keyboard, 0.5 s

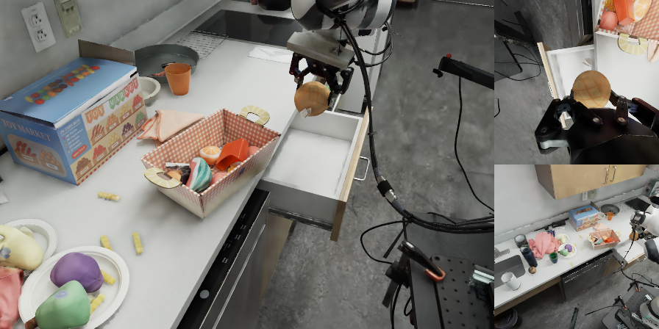R 163 488 831, -11 99 8, -86 -13 49, 77. Camera 819, 0 65 76, 100 0 0

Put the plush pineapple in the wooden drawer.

> d28 f56 w34 k2 q2 l2 x40
